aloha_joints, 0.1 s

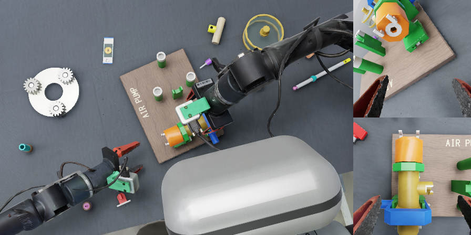R joints 29 152 -51 -15 -68 1, 310 -19 150, -7 42 -91, 98 18 1, 74. L joints 9 113 -49 54 9 42, 266 153 63, 26 -83 -49, -75 14 -64, 63. Camera 166 75 1037, 17 -5 -98, -26 -96 0
[0.165, 1.972, -0.863, 0.949, 0.155, 0.732, 0.69, 0.500, 2.649, -0.897, -0.258, -1.188, 0.011, 0.81]

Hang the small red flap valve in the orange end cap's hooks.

[0.142, 1.870, -0.744, 0.886, 0.375, 0.517, 0.70, 0.500, 2.649, -0.897, -0.258, -1.188, 0.011, 0.82]
